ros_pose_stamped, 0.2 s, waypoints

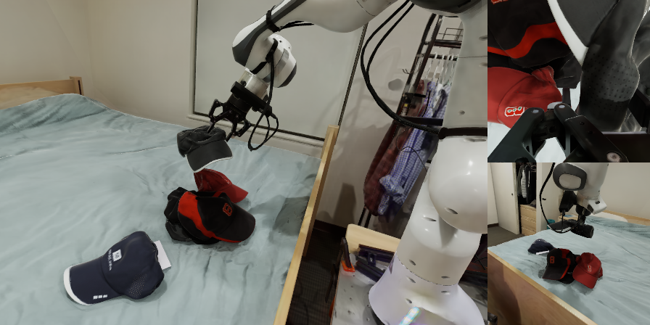R 597 -178 291, 40 30 -86, 74 44 50, 60. Camera 197 531 565, 35 -84 -41, -90 -42 9
pose: {position: {x: 0.5966, y: -0.1778, z: 0.2908}, orientation: {x: 0.470, y: 0.843, z: 0.239, w: 0.106}}
gripper: {position: 0.0602}

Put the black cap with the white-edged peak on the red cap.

pose: {position: {x: 0.5984, y: -0.1942, z: 0.2957}, orientation: {x: 0.564, y: 0.783, z: 0.225, w: 0.133}}
gripper: {position: 0.0201}
